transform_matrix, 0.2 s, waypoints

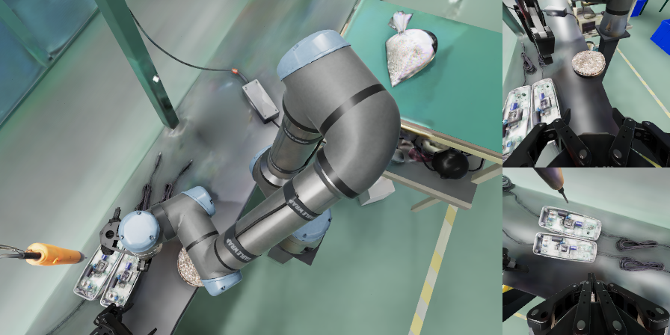R 339 -51 101, 16 10 -98, 33 -94 -4, 4. L 264 106 84, -15 -55 -82, -96 27 0, 87. Camera 49 -90 1073, 15 -29 -95, -89 -46 0
right matrix: 0.930 0.328 0.165 0.339 0.315 -0.944 0.100 -0.051 0.188 -0.041 -0.981 0.101; gripper: 0.004
left matrix: -0.218 -0.964 -0.150 0.264 -0.790 0.265 -0.553 0.106 0.573 -0.002 -0.820 0.084; gripper: 0.087

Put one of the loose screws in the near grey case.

right matrix: 0.932 0.312 0.186 0.357 0.296 -0.949 0.109 -0.042 0.210 -0.047 -0.977 0.089; gripper: 0.000
left matrix: -0.217 -0.964 -0.151 0.264 -0.791 0.265 -0.552 0.106 0.572 0.000 -0.820 0.084
